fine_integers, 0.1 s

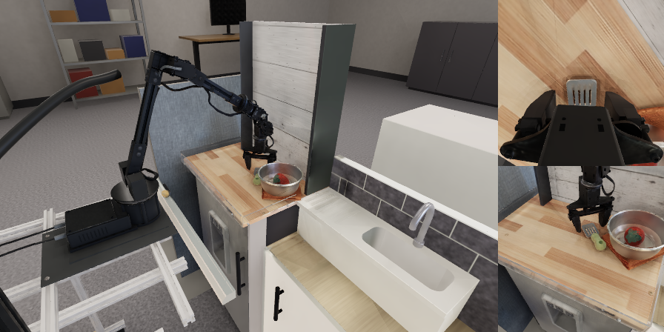R 353 13 28, 0 1 -100, 74 -68 -1, 56. Camera -56 -580 434, 46 74 -49, 84 -54 -1
35272,1328,2785,-28678,-12625,-53,5574

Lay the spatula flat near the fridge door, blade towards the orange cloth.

35226,1242,2104,-28655,-12556,0,5600
